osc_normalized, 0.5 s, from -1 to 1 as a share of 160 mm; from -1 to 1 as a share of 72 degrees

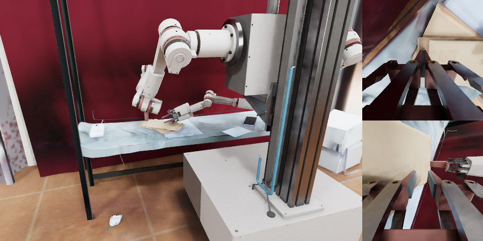R 508 313 58, 64 62 -46, 34 31 89, 24. L 601 418 41, 0 0 -100, -60 -80 0, 0. Camera -807 569 530, 91 -25 -34, -26 -97 0

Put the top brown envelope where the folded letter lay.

[-0.003, 0.008, 0.008, 0.001, -0.003, 0.001, 0.39, 0.006, 0.001, 0.006, -0.001, -0.003, -0.002, 1.00]
